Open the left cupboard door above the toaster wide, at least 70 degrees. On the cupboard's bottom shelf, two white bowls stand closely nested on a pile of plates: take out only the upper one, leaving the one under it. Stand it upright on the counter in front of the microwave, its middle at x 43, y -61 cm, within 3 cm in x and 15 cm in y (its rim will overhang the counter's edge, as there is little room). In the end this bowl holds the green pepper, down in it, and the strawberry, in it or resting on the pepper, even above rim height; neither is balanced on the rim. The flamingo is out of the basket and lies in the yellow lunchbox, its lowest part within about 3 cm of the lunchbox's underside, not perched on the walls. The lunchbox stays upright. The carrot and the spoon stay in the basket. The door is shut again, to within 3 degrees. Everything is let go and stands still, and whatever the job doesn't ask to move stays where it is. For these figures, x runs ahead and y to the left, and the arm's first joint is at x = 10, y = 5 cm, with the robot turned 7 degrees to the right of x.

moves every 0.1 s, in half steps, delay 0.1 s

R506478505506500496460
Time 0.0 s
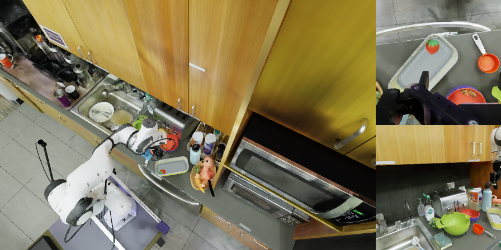C560 R448821380494599492423500564088e380730291

R513456509511498492460
R526416520522496484460
R537384525531494478466
R545356530539494472475
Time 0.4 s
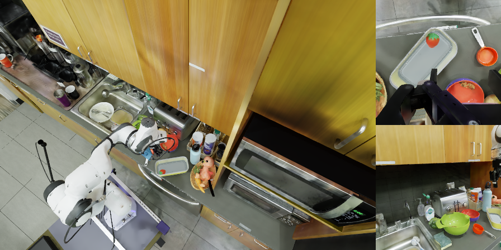C560 R450815382498600497423500563063e379731290

R550340530542492470484
R553336533543492468493
R555336537543490468500
R560342541540490469500
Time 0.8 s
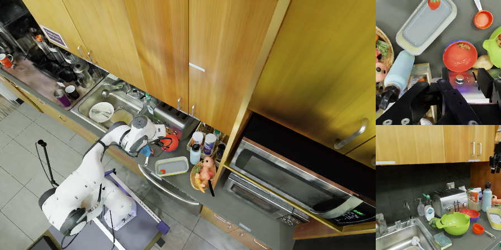C560 R458792388512598518421498561042e375735283

R563346548540490469500
R564350555539490471500
R565352562539490472500
R567354567539490472500
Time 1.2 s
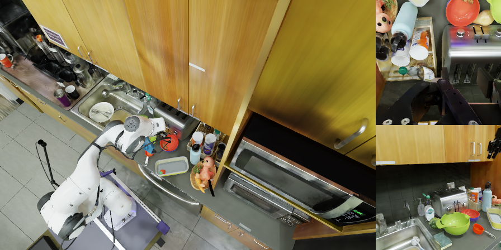C560 R469766396529586541419499558042e374736280

R570356574538490474500
R569370575534490477500
R568382575530490480500
R557406565524490483500
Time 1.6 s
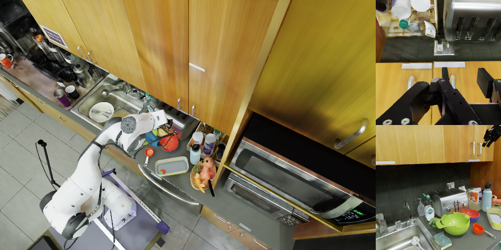C560 R478745406539572558417500556042e378734281

R547424553520492488500
R528452537513494493500
R515472523506494496500
R506484514504494497500
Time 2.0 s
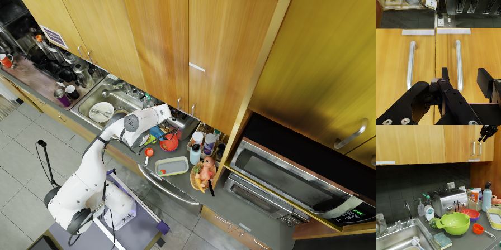C560 R484737411542566563416500555042e382732284

R504488511503494499500
R503490508
R503492508
R504494506
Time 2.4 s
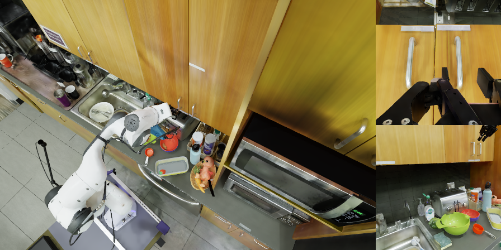C560 R484736412541565564416500554042e382732285

R504496506
R503498504
hold
hold
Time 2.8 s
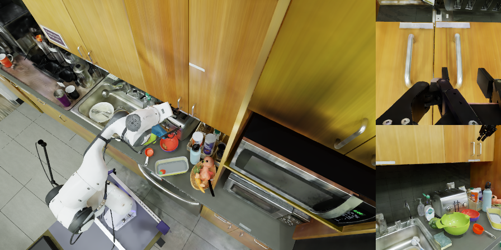C560 R484736412540565565415500553042e383732285

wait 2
R506516514
R514532530
R523554547
R531570558
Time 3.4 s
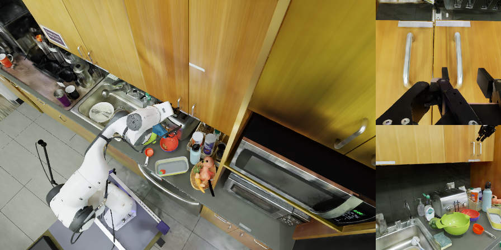C560 R486738416540564565415500553042e385730288

R528570555
R524564546
R513540527500500500460
R504522511500500500460
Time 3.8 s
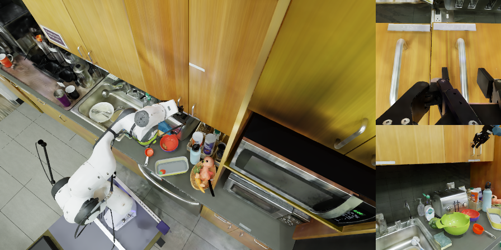C560 R490747423540565565415500553041e389728293

R496508498503500499460
R495502493503500499470
R493504492502500501478
R494506490500500500487
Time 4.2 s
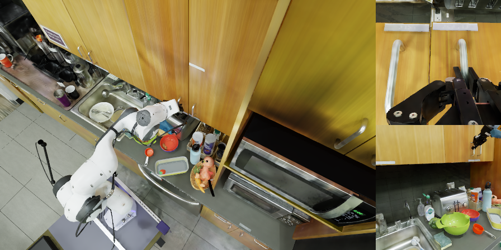C560 R491748425540564565415500553012e390728294

R495506488500500500490
R495506488500500500490
R496506489500500500490
R497506492
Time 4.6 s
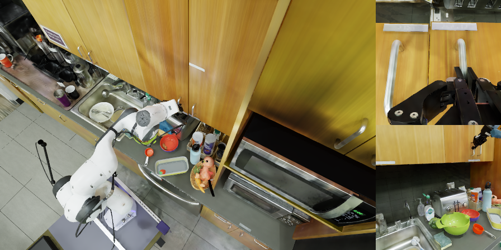C560 R490748425540564565415500553011e389728294

R499506493
R500506496
R502506496
R488506483497508501490
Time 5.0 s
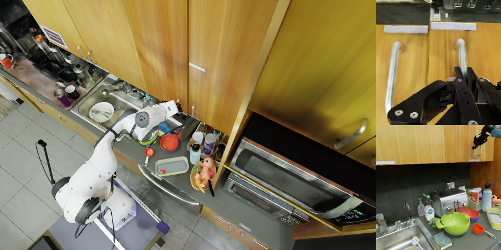C560 R490748424540564566415500553011e388728293

R476506468497514501490
R454506445497522501490
R435506429497530501490
R421506422496534500490
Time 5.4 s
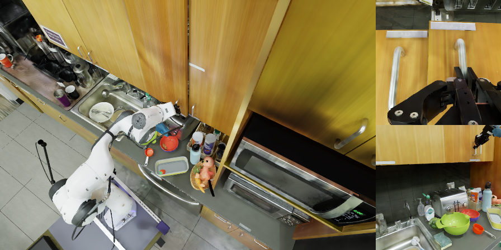C560 R487748421543564564417499556011e384730290

R408506420496536500490
R402506424496538500490
R399506429496538500490
R397506437496538498490
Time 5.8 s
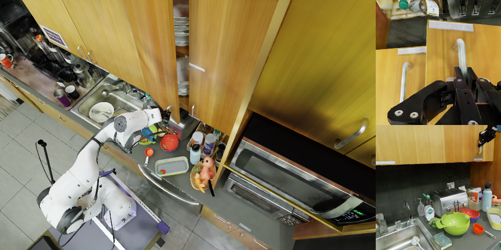C560 R475748411552564557427498568011e370736284

R396504443496540498490
R396504452496540498490
R396504458496540498490
R396504466496540498490
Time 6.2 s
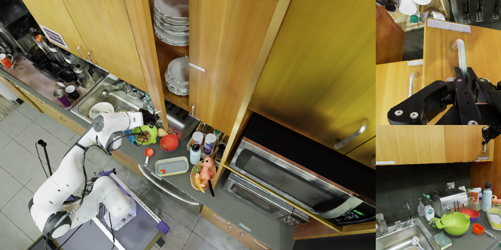C560 R458748404561564547440499580011e354746281

R395504472498540499490
R396504479498540499490
R395504485497542501490
R394504492497542501490
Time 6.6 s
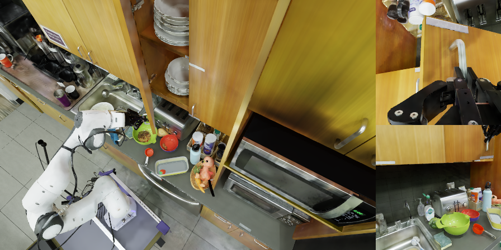C560 R444748402567563539451499587011e345754280

R394502496496542503490
R395502503496542503490
R394502509496542503490
R393502517497542505490
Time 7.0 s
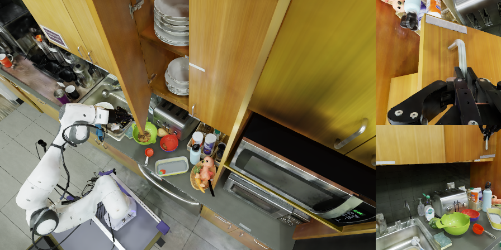C560 R428748403574563526468499595011e338759286

R390502523497542505490
R391502530497540505490
R392502537497538505490
R404502535499532506490
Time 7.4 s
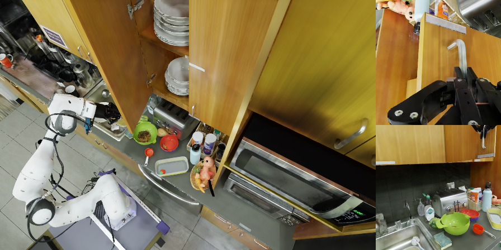C560 R416748407578562512484500599011e333761295

R417502532499526506490
R437502522500518509490
R453502512500512509490
R464502509500508509526
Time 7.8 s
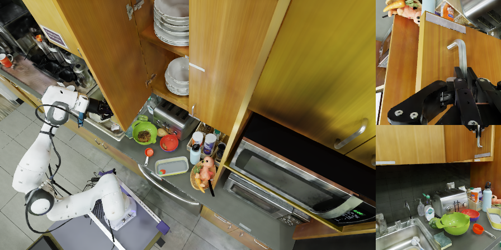C560 R409748410579561505493500600011e331761302

R468502506500506509526
R469502504500506509526
R473496513504504506518
R480492517504502504509
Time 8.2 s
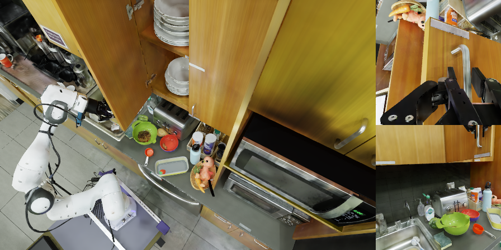C560 R407749409578563503495502600032e331761303

R487492516
R496494512
R501496507
R504498502
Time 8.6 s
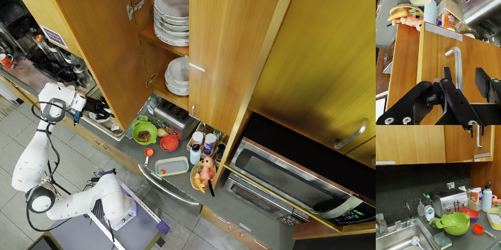C560 R405749411576565503496500600037e332759304

hold
R502498496
R502498496
R502498496
R502498496
R503498495
R503496495
R503496495
R503498495
R503498495
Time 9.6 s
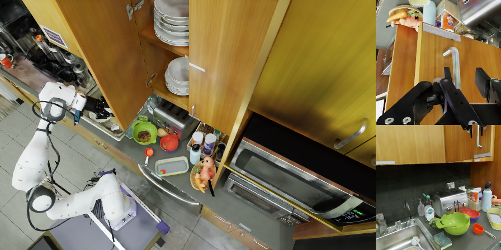C560 R405749412576565504495500600037e333758304

R504498496
R504500496
R504500497
R504502497
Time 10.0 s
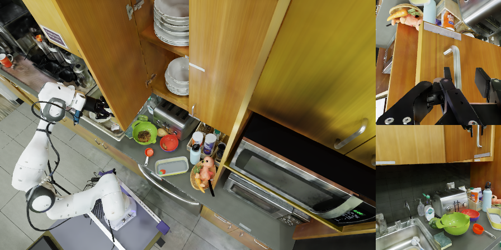C560 R405748411576564503496499600037e332759304

hold
hold
R481484497
R462468496
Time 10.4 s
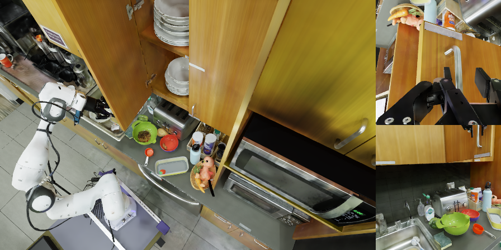C560 R405748411577564503496500600037e332759304

R443446480502496501500
R432430466506492501500
R444428434512486504500
R457434407515480505500
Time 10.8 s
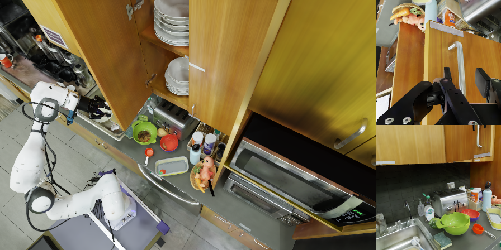C560 R398741407577563506496496600037e332760300

R491442390520472510478
R521452387521468511478
R563464402522464514480
R593470422523462516489
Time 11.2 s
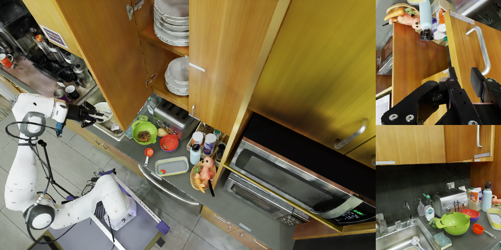C560 R396731391573565520486486598021e334763287

R617476441522462518500
R628478455522462518500
R636478479525466522500
R638476498529472528500
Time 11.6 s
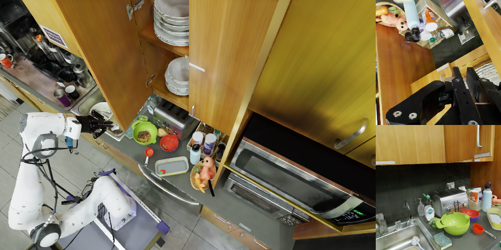C560 R417724377561567541471470591014e343763272

R640474537533486537500
R644468575536496545500
R641468616536510554500
R637464641536522558500
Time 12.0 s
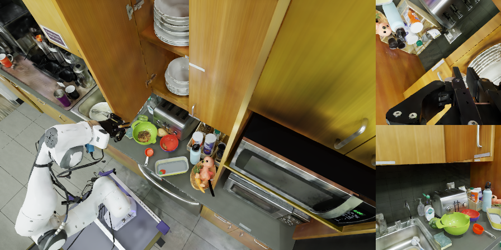C560 R435720378550568554474452584014e350756271

R634460657534532562500
R632458665532538561500
R629460670529538557500
R624464677527534554500
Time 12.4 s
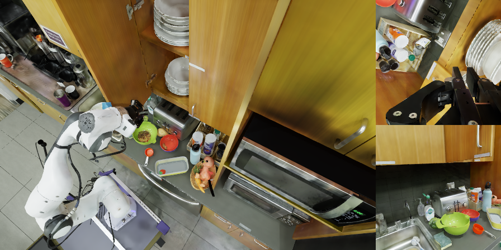C560 R454717395539571559503435576014e361740284

R608474673520526544500
R597480668515520537500
R574486643511514528500
R556488620510510521500
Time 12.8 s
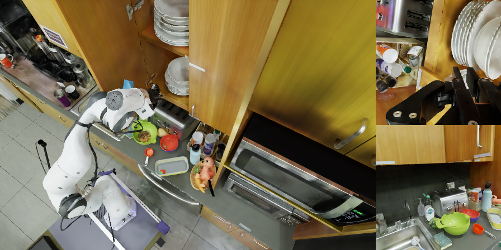C560 R471715418534573559527432569014e377729302

R534488584508506515500
R518488554506504510500
R507490535505502507500
R503494526505502507500
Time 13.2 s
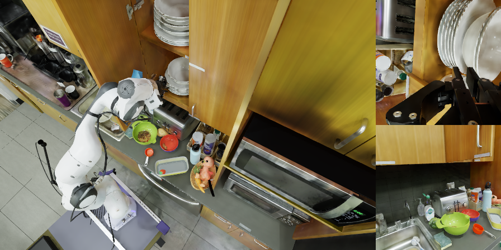C560 R476714425532573560531432567014e385726308

R502500523504502506500
R502504523504502506500
R502506523502500505500
R503504517
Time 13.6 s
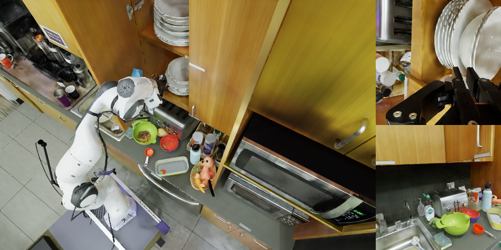C560 R475713427532573560532432566014e385726309

R501500512
R500498504
hold
hold
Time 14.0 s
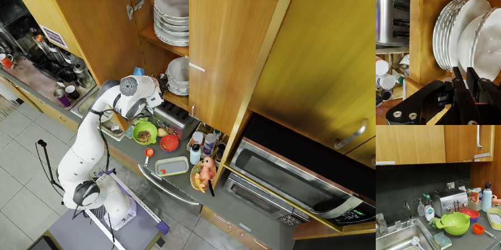C560 R476714429531573561533432565014e387726310

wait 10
R499504497
R499504497
R499504497
R512508520500500500506
R525512539500500500506
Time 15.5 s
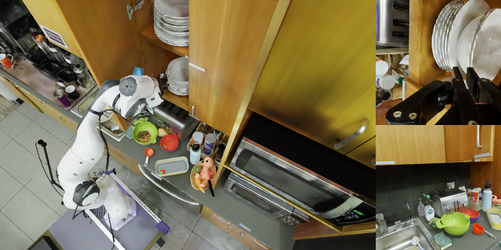C560 R476713429531573561533432565015e387726311

R544518569500500500505
R561522591
R565526593
R564528586
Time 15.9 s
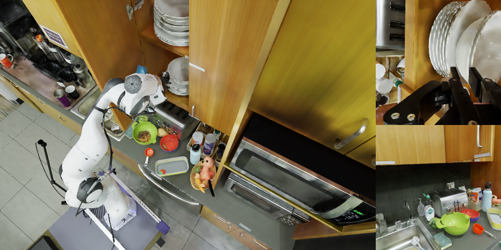C560 R480718437529574561533432566021e391726314

R552524566
R539516551
R528506537
R522500527
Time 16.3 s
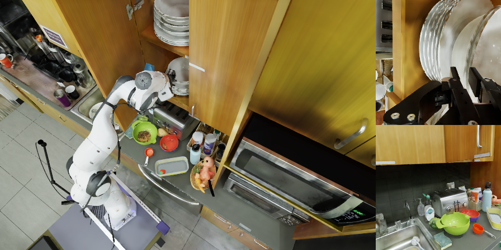C560 R484724444528574561533433566021e396725319

R518496522
R517494520
R516494517
R517492515
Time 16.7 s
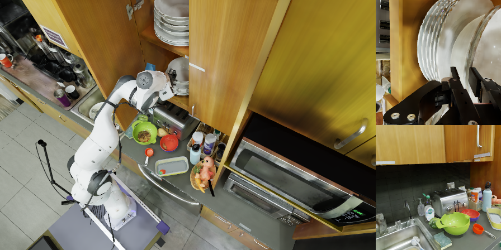C560 R485725446529574561533433566021e397726320

R517492515
R517492515
R517492515
R512494515
R508496511
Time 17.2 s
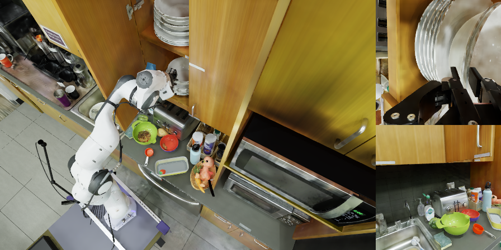C560 R487724447530573561533432566021e398726320

R504496506
R501496503
hold
R496500500
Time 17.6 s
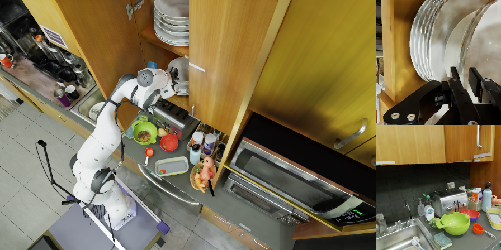C560 R488723448531573561533432565021e400726321

R496502498
R497504496
R499504497
R500504496
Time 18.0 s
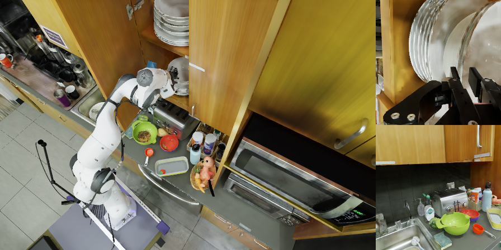C560 R487723448531573561533432565021e400726322

R500504496
R500504496
R499504497
R497504496
R497504496
R497504496
R497502496
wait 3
R497500496500500500487
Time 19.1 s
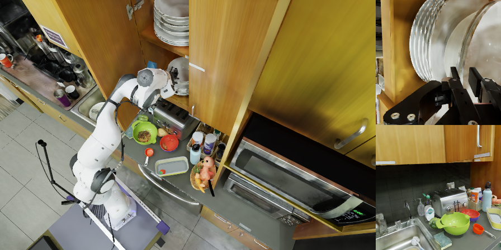C560 R487724448531573561533432565021e400726321

R498502499500500500487
R498502499500500500489
hold
hold
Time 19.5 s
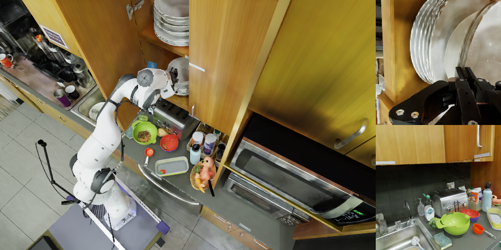C560 R487724448531573561533432565007e399726321

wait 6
R508518515
R509520518
R511522519
R511522519
R510522516
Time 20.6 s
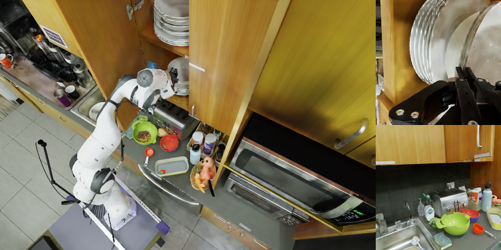C560 R487724449531573561533432565008e399726321

R510522516
R510522516
R510522516
R510522516
R510522516
R510522516
R510522516
R500500500
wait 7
R500500500500500500493
R500500500500500500493
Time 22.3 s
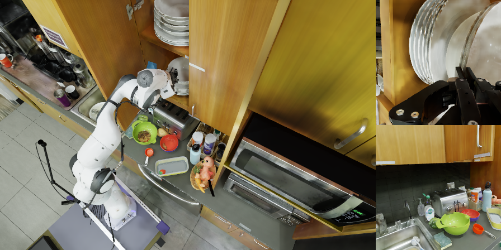C560 R487724449531573561533431565006e399726321

R500500500500500500495
hold
hold
hold
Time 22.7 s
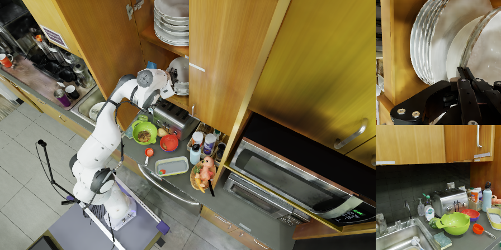C560 R487725449531573561533432565004e399726321

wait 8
R503482499
R501466498
R496436494
R492406489
R480390481
R471386478
